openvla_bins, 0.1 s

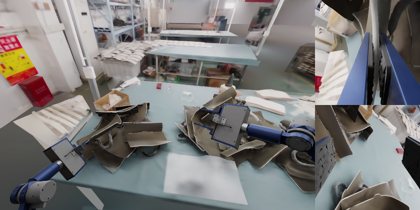R 196 57 583, -61 -14 78, 41 -90 16, 61. L -385 203 681, 7 -21 98, 53 84 14, 4. Base. Camera 753, 1 -79 -61

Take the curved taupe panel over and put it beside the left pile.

128 128 128 128 128 128 184 120 133 123 127 124 127 0 128 128 128
